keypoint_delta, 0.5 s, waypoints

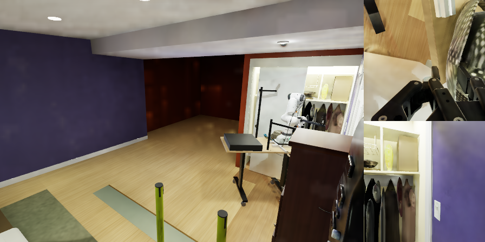R 1689 980 2782, -51 85 17, -81 -53 25, 31. Camera 1067, 0 26 96, 100 0 0

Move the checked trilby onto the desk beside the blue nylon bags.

R525464491473482508524516493
